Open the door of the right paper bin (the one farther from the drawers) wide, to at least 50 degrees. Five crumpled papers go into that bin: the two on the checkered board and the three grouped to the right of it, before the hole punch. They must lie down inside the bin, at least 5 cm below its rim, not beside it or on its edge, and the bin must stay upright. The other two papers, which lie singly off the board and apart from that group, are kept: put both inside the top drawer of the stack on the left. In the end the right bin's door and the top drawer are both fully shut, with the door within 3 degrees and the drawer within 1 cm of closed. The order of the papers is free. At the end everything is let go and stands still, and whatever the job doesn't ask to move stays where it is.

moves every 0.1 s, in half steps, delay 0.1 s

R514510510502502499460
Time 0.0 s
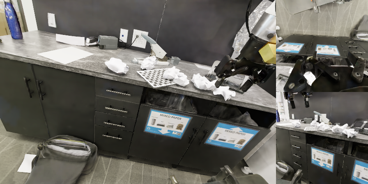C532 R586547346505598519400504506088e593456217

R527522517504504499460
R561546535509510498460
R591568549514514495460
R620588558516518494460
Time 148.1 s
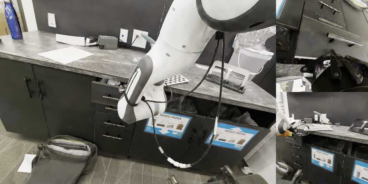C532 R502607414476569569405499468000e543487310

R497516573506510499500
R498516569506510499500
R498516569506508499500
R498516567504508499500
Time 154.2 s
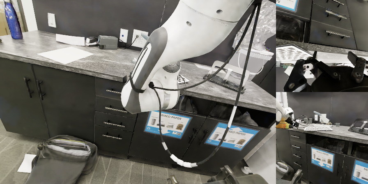C532 R511585407482564574403501476088e546471297

hold
hold
hold
hold
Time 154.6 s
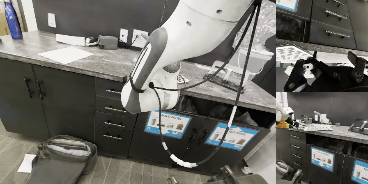C532 R511585407482564574403501476088e546471297

hold
hold
hold
hold
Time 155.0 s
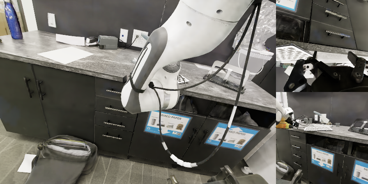C532 R511585407482564574403501476088e546471297

done
